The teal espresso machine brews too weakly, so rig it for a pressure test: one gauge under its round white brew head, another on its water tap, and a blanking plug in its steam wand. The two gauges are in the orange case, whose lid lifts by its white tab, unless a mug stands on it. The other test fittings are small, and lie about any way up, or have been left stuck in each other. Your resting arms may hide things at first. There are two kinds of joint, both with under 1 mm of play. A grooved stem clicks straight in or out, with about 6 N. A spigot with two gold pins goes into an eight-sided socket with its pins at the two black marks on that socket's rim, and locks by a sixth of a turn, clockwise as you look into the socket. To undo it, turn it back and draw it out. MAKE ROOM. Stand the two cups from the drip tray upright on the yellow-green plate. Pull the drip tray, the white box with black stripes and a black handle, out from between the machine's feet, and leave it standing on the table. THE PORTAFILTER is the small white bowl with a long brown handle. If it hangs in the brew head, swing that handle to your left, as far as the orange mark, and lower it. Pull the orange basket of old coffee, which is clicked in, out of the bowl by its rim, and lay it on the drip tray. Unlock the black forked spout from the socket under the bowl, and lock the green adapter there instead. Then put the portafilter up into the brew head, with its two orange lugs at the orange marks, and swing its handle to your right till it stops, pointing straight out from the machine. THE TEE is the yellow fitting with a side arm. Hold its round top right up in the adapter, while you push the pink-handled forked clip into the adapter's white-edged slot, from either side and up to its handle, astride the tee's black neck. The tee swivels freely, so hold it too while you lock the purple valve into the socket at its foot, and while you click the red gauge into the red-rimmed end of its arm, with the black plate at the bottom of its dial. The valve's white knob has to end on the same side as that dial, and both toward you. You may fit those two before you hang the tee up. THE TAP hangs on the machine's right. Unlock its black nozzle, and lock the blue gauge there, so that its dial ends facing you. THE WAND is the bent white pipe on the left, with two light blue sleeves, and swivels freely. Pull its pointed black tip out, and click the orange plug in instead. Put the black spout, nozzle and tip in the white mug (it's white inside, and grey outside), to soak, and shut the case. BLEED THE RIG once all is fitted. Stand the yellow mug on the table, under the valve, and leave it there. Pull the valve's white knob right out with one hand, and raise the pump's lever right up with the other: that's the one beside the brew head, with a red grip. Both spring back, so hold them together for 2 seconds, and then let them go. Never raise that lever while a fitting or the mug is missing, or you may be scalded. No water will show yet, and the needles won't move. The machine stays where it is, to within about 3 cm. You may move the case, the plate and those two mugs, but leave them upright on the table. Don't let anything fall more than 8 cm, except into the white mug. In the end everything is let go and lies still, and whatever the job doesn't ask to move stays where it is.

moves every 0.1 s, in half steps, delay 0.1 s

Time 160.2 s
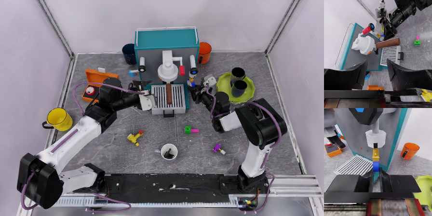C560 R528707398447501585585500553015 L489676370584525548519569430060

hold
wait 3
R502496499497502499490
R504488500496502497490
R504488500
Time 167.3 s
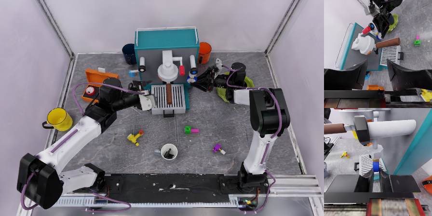C560 R529701397402502521521501598015 L489676370584525548519569430060

R500498500503496501490
R500500500500502500490
R500500500500502500514
R500500500500502500512
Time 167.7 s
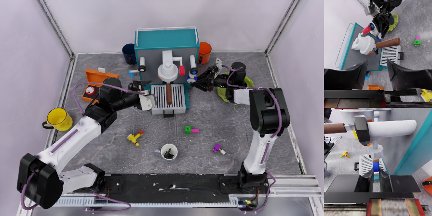C560 R529701397402502520520501598015 L489676370584525548519569430060

R500500500500502500511
R502522486487502500500
R503538483479504499500
R503538483479504499500
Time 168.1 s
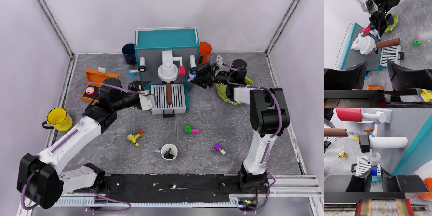C560 R528696399402499520520492598026 L489676370584525548519569430060

R503538483479502499500
R502534486481500498500
R501526488484498499500
R500520491487498500500
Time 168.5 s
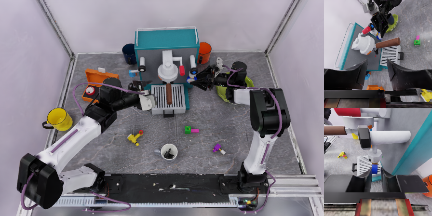C560 R529698399402501522522495597026 L489676370584525548519569430060

R500514491491498500500
R499510494494498501500
R501506497
hold
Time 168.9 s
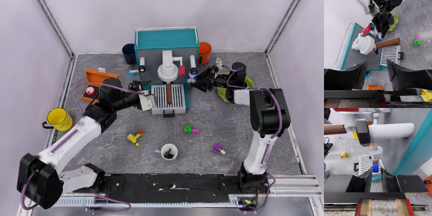C560 R529700398402502522522500598026 L489676370584525548519569430060

hold
hold
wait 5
R519502493
R540502487502496499500
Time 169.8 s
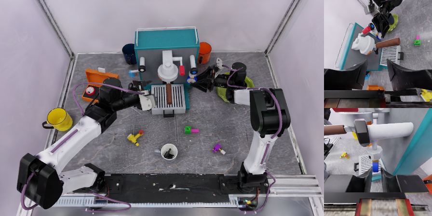C560 R529700398403502522522501597026 L489676370584525548519569430060

R549502487504500498500
R546502488504504500500
R524500490504508500500
R509494491507510501500
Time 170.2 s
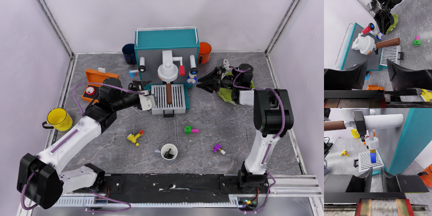C560 R537702397403502525525502597026 L489676370584525548519569430060

R500488496511512499500
R498486501512516501500
R496484506512520501536
R497482508513524500536
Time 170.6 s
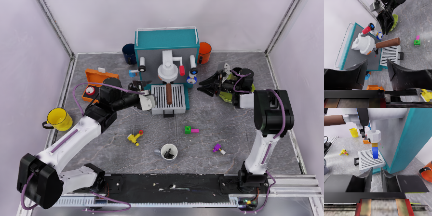C560 R538705395404502528528503596031 L489676370584525548519569430060

R496480509514526502526
R495480507514528502500
R495476507516532501500
R496474509517536503500
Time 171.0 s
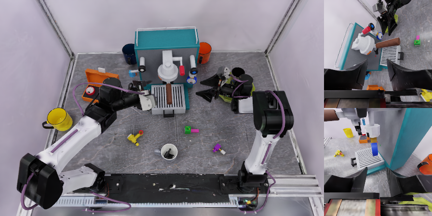C560 R538708395407502538538503593061 L489676370584525548519569430060

R498468510519542502500
R501466511520546504500
R506466508518552504500
R511462508519556506500
